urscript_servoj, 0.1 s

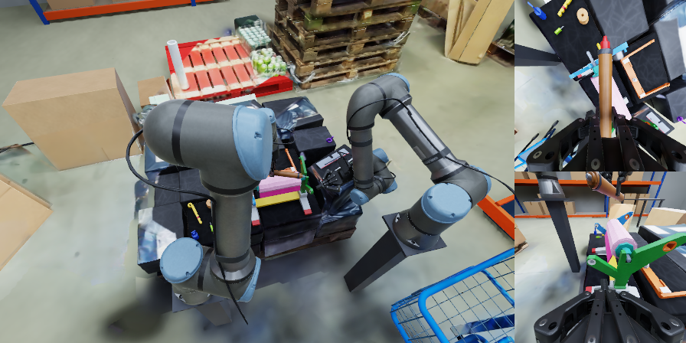R joints -69 -160 -137 56 143 -55, 336 -181 134, 0 87 -50, 100 1 0, 0. L joints -114 -105 -123 -41 82 -88, 367 47 281, -1 -12 -99, 89 -44 4, 25. Camera -264 245 1146, 59 -12 -79, -22 -98 -1
servoj([-1.2014, -2.7894, -2.3840, 0.9734, 2.5017, -0.9551]) # right
rq_move(255) # right
servoj([-1.9982, -1.8403, -2.1427, -0.7117, 1.4314, -1.5384]) # left
rq_move(184) # left

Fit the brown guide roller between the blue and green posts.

servoj([-2.0191, -1.8447, -2.1548, -0.6859, 1.4311, -1.6381]) # left
rq_move(255) # left
